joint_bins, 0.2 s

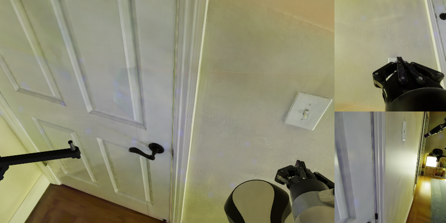R joints 61 -34 -64 -145 27 183 -60, 606 -54 364, 80 29 -52, -33 94 1, 0. Camera 146 2 991, 50 37 -78, 60 -80 0

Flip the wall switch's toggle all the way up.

167 121 103 139 124 152 127 1
